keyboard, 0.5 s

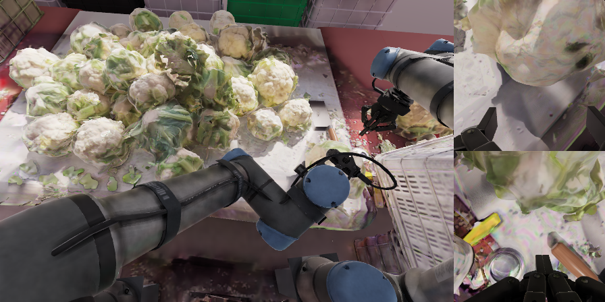R 530 624 439, -26 93 -26, -69 1 72, 1. L 304 615 229, 37 87 33, 66 0 -75, 88. Camera 760, 4 87 49, 100 -4 0

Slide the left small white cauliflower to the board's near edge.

R> a66 r36 w51 i4 q12 l2 x1 L> a84 r84 w52 q2 x31
